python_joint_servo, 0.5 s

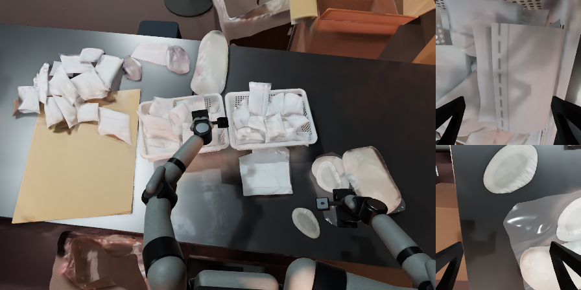R joints -56 96 -73 -117 -2 9 -57, 301 -387 221, -1 2 -100, 100 0 -1, 89. L joints -54 12 -48 -56 -27 38 -58, 641 143 192, 32 6 -95, -93 -17 -32, 89. Camera 11 46 1309, 45 2 -89, 5 -100 0
right.servo_j([-0.977, 1.679, -1.266, -2.044, -0.040, 0.162, -0.994])
right.gripper.move(0.089)
left.servo_j([-0.936, 0.217, -0.846, -0.982, -0.476, 0.658, -1.013])
left.gripper.move(0.089)

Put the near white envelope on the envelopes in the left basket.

left.servo_j([-0.981, 0.409, -0.967, -1.291, -0.338, 0.831, -1.024])
left.gripper.move(0.090)
